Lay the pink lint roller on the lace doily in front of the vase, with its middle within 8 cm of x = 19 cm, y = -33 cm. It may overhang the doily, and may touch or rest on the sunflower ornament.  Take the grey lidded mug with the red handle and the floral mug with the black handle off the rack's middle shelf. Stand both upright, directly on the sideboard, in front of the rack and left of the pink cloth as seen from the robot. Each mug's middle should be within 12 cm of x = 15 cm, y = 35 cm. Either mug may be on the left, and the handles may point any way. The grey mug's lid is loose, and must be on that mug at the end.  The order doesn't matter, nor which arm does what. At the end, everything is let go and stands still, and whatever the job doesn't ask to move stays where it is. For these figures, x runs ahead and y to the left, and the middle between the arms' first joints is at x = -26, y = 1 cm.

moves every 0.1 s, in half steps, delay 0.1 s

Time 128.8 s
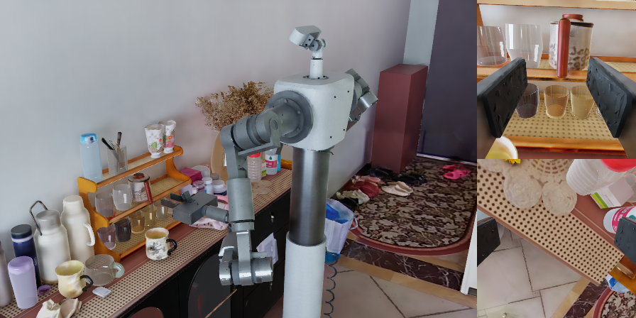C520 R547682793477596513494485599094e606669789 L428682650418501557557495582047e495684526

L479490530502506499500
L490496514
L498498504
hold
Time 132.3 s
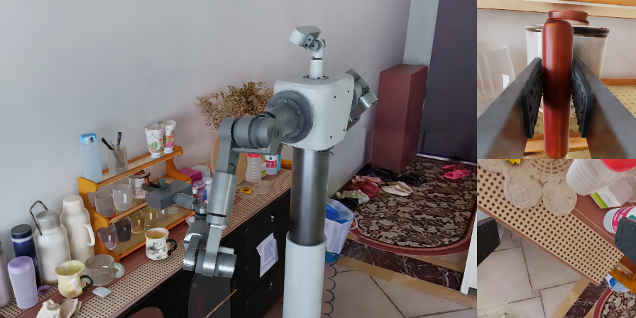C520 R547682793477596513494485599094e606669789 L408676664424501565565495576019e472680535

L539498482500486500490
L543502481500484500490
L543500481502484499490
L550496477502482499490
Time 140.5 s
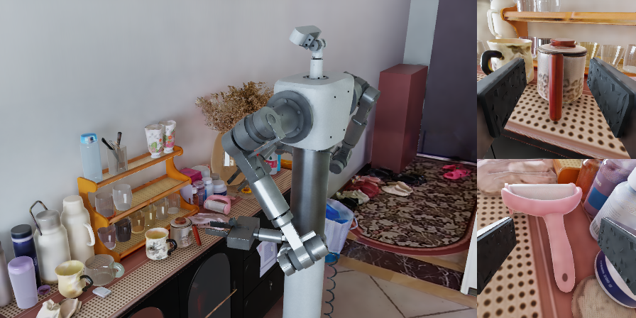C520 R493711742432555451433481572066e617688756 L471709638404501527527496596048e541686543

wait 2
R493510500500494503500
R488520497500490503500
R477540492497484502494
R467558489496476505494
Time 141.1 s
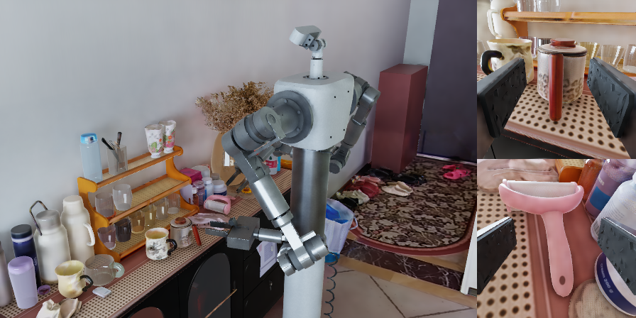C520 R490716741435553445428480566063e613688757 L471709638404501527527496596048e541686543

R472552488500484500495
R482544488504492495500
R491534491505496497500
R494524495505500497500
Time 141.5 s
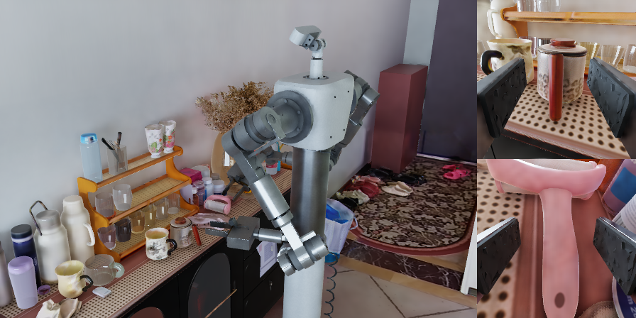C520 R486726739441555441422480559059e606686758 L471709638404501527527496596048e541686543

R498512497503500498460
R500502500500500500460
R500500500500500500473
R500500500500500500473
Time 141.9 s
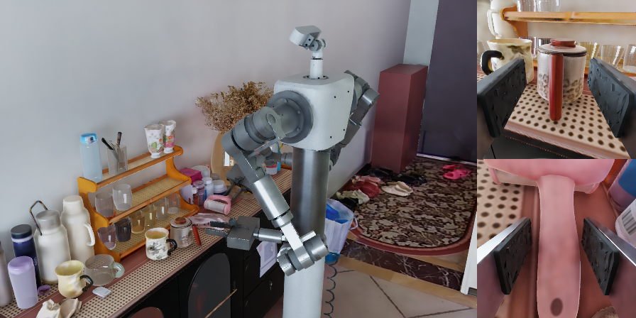C520 R486728738441556441422480559040e605686757 L471709638404501527527496596048e541686543

R500500500500500500473
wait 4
R502490499498502501490
R503480498
R517468493498508501490
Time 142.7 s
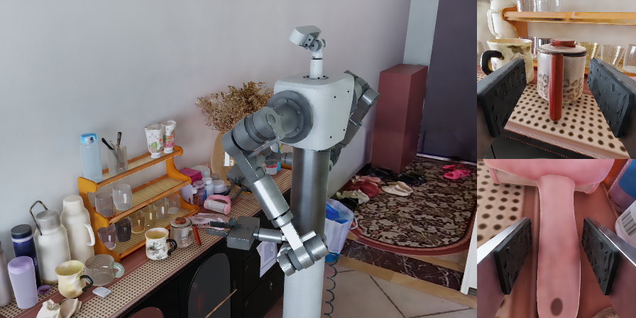C520 R486726737441556441422480559040e607687756 L471709638404501527527496596048e541686543

R530458486498512501490
R528474487500510500490
R520486493500506500490
R509494496
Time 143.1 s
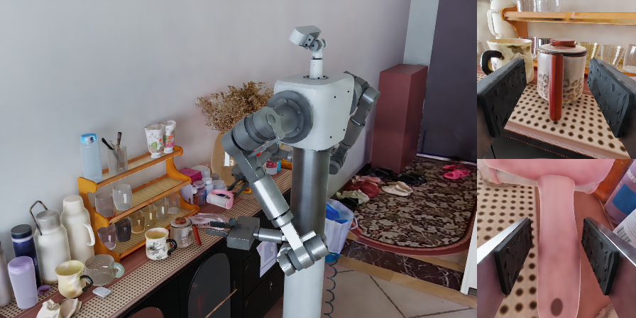C520 R491720735437555445427480565040e613689754 L471709638404501527527496596048e541686543

hold
hold
hold
R510498507500504500490
R519498516500506500490
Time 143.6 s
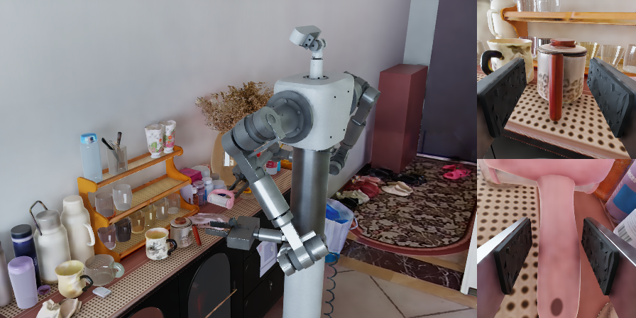C520 R492719735436555446428480566040e617689754 L471709638404501527527496596048e541686543

R539500534500510500490
R558500550500516500490
R576502566502522499490
R586500576502524499490
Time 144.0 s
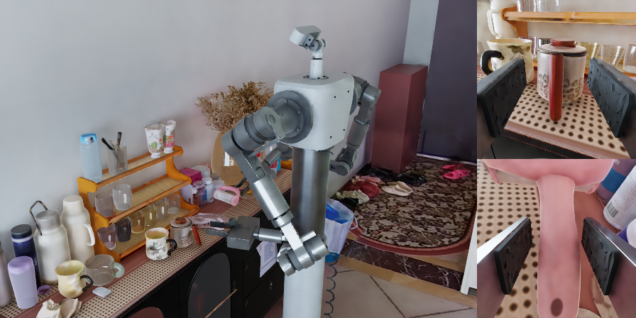C520 R503719746430555454436480574039e630689753 L471709638404501527527496596048e541686543

R586500583500524497490
R585500584499526498490
R581500590500526500490
R579500591502526499490
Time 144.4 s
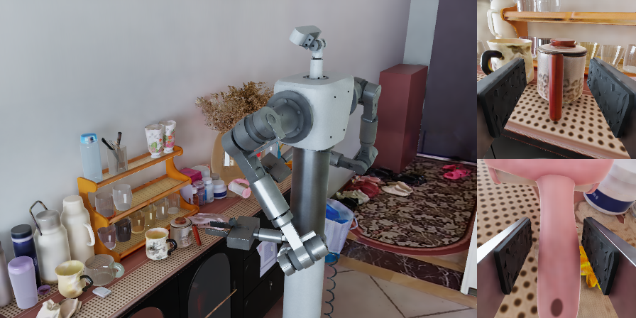C520 R521718765423555468451480585039e649686752 L471709638404501527527496596048e541686543

R578500592500526497490
R576500593499526498490
R563516578500522500490
R550534563502518499490
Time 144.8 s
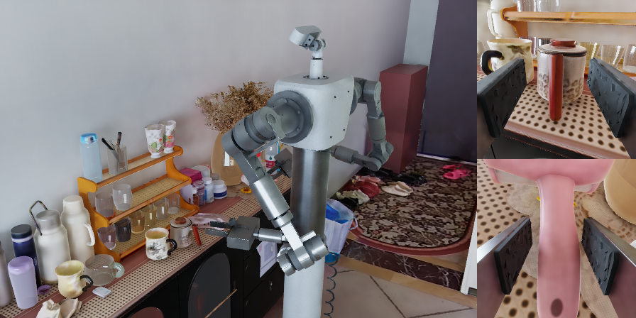C520 R535718783419556482466480592039e662682751 L471709638404501527527496596048e541686543

R527538535500510500490
R509538506
R503530500
R500522500
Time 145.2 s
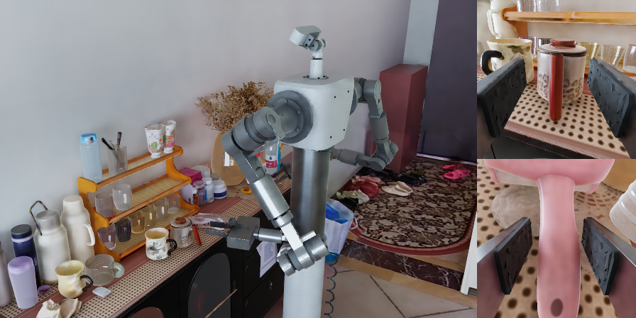C520 R541726789418556488472480594039e665682748 L471709638404501527527496596048e541686543

R500510500
hold
hold
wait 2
R500500500502500499519
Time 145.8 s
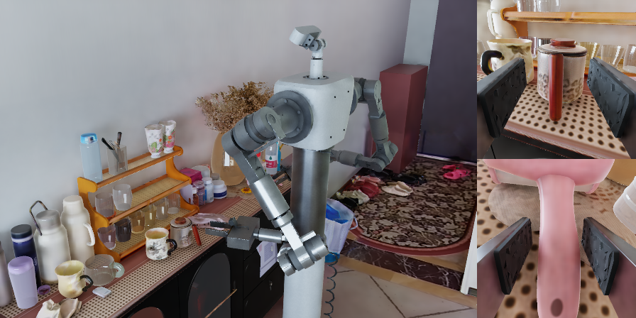C520 R541727789418556488473480594039e665682747 L471709638404501527527496596048e541686543

R500500500500500500519
R500502500500500500510
hold
hold
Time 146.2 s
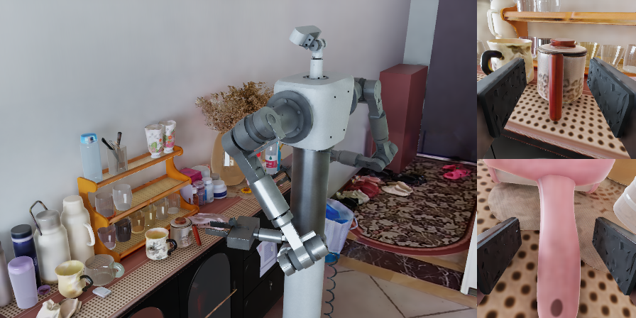C520 R541728789418556488473480594058e665682747 L471709638404501527527496596048e541686543

hold
R504490499
R508480501
R521458502
R530438501
R533434501
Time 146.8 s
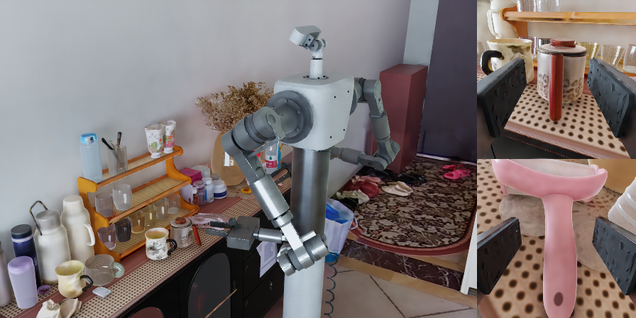C520 R544719789418556488472480594058e669679748 L471709638404501527527496596048e541686543

R533432501
R524452503
R514474502
R507488500
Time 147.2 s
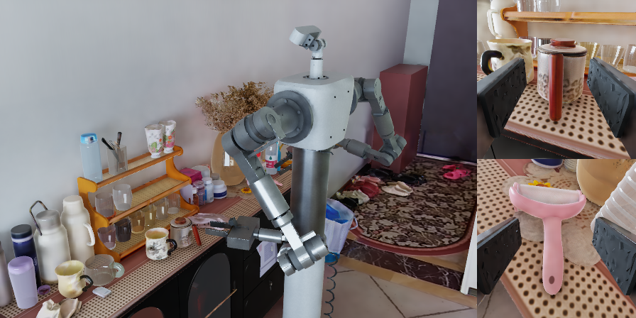C520 R549709790418556488473480594058e674676751 L471709638404501527527496596048e541686543

hold
hold
hold
hold
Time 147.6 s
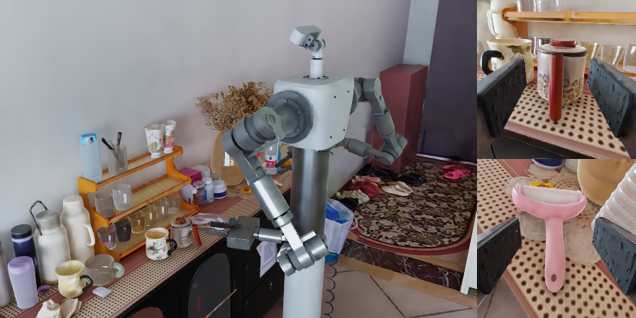C520 R550708789418556488472480594058e675675751 L471709638404501527527496596048e541686543

hold
hold
hold
hold
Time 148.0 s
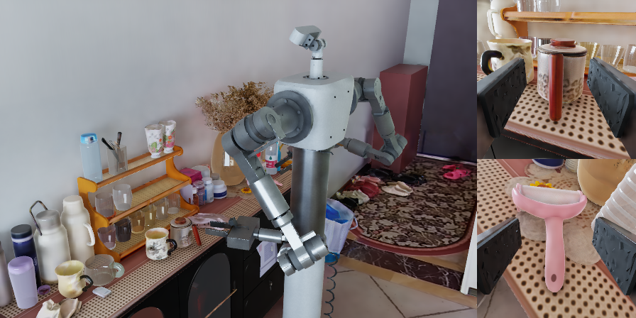C520 R550708789418556488472480594058e675675751 L471709638404501527527496596048e541686543

hold
hold
hold
hold
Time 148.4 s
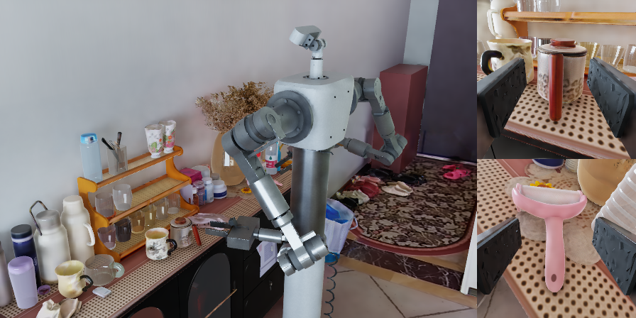C520 R550708789418556488472480594058e675675751 L471709638404501527527496596048e541686543

hold
hold
hold
hold
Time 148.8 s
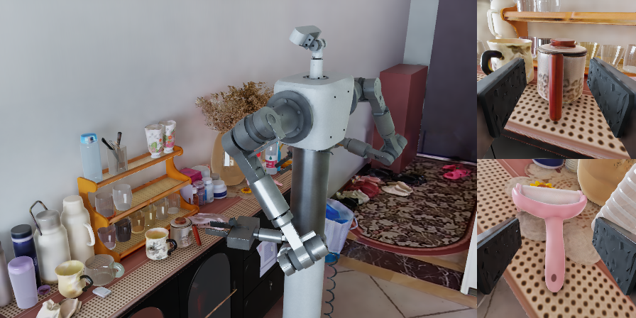C520 R550708789418556488472480594058e675675751 L471709638404501527527496596048e541686543

done
